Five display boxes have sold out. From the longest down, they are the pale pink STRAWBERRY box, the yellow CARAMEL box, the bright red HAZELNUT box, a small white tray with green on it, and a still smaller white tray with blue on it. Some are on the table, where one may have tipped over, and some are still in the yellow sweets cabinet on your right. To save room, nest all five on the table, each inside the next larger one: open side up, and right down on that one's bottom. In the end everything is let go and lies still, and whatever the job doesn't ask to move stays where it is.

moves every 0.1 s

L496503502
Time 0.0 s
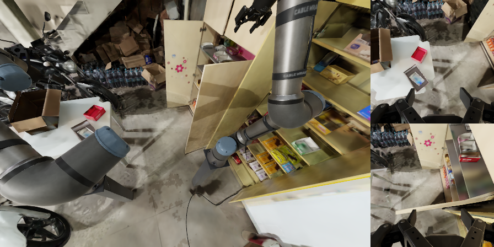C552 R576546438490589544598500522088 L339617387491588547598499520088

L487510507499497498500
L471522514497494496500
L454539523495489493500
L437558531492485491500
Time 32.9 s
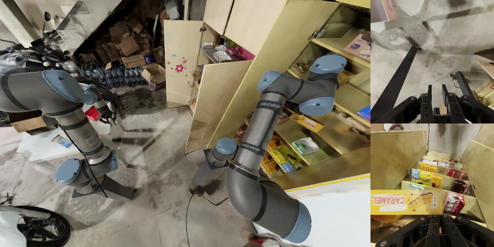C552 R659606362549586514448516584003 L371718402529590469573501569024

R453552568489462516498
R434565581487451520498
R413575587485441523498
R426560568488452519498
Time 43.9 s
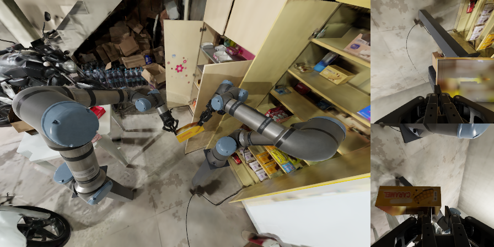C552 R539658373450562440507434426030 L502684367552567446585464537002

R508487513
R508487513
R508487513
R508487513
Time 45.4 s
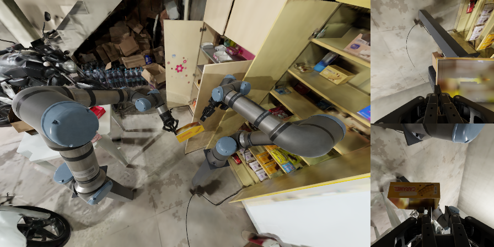C552 R543653378450562440507434426030 L502684367552567447585464538002

L468518538501489507498
L445529561501481511498
L419541582501473515498
L430535569500477513498
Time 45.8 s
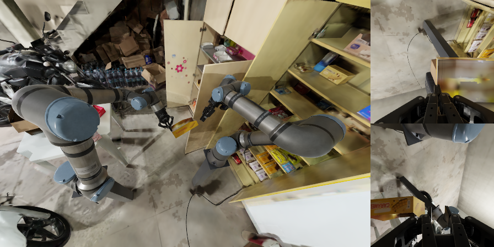C552 R543653378450562440507434426030 L491689380553572455582470549002

L407543580500471516498
L382550587499464519498
L400542570499470516498
L372549576498463519498
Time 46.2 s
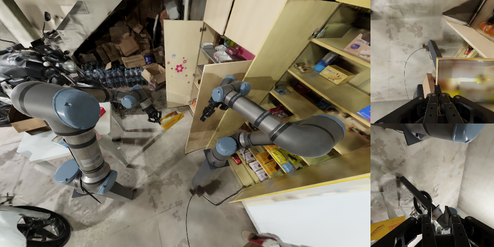C552 R543653378450562440507434426030 L467699400553579468570481568002

L403537553498472514498
L371544557497464518498
L400534541498472513498
L365542543497462517498
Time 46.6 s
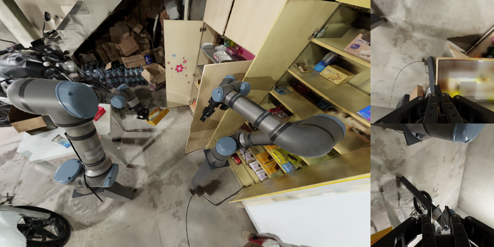C552 R543653378450562440507433426030 L440709414548585481551490585002

L395532530497470513498
L359539527496460517498
L391530517497469513498
L357537511495460517498
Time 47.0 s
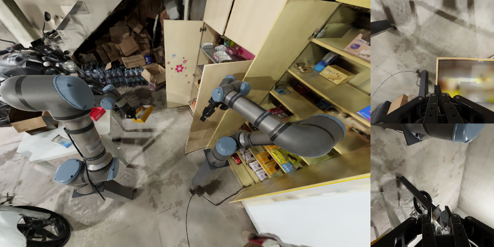C552 R543653378450562440507434426030 L410717421541591492525497597002

L390528505496469513498
L360534495494459516498
L393525492496469513498
L367529479494460515498
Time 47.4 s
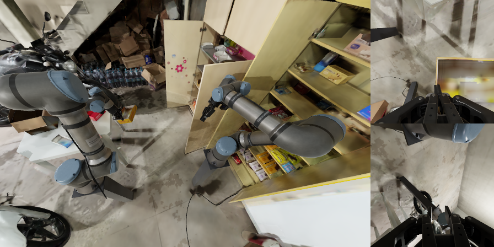C552 R543653378450562440507434426030 L383724422532595499499502600002

L399522481496469512498
L378525467494461514498
L366526452493456516498
L391521458494464513498
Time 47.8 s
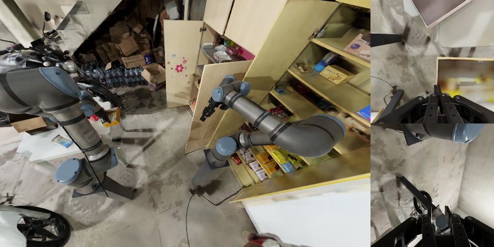C552 R543653378450562440507434426030 L351730415519598503464504593002

L388521446494461513498
L394519440494461513498
L400517436494462512498
L414514439495466511498
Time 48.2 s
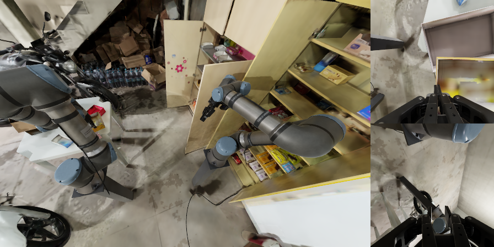C552 R543653378450562440507434426030 L324734402507600503436503577002

L436510451496474508498
L459507466497483506498
L477505480498490503498
L489503489499495502498
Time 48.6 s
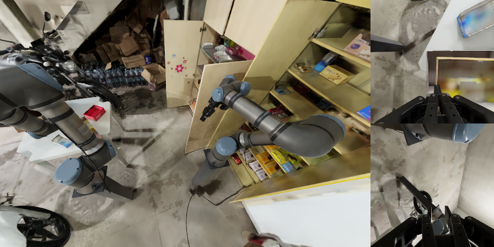C552 R543653378450562440507434426030 L312736393501600501424501565002

L495502494
L498502497
L499501498
hold
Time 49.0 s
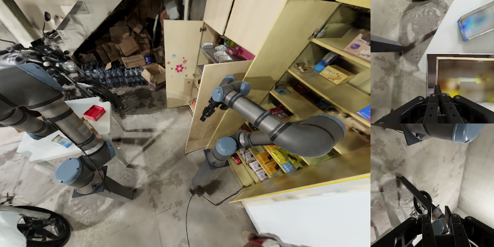C552 R543653378450562440507434426030 L311736392500600500423500564002

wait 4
L502505501
L502510502500499500498
L503515502
L502518502
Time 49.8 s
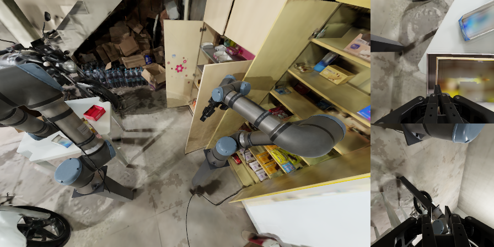C552 R543653378450562440507434426030 L311738392501600500422500563002

L502519502
L501520501
L501520501
L501520501
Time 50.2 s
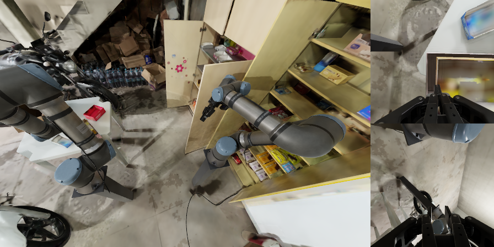C552 R543653378450562440507434426030 L312743392501600500422500563002

L501520501
L500521501
L500521501
L500521500
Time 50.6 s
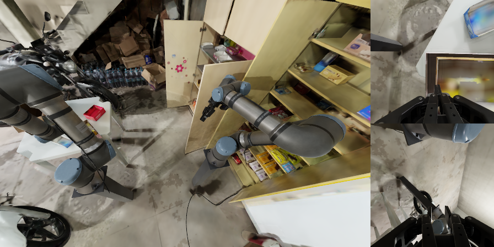C552 R543653378450562440507434426030 L312748392501600500422500563002

L500520500
L500520500
L500520501
L500519501
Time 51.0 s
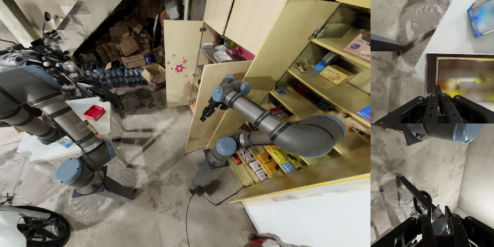C552 R543653378450562440507434426030 L312753392501600500422500563002

L500517501
L499515501
L499510501500499500514
L499506501500500500512
